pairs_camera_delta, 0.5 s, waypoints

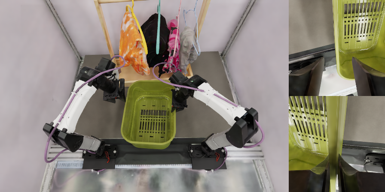R 159 75 869, -17 39 91, 98 17 11, 10. L -129 19 815, 32 26 91, 95 -7 -32, 55. Camera 973, -4 -49 -87

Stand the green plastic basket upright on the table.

R: position x=-15 y=-22 z=-13 rotation rx=+3.6 ry=-3.6 rz=+3.3 grip=-10 | L: position x=+0 y=+0 z=+0 grip=-1
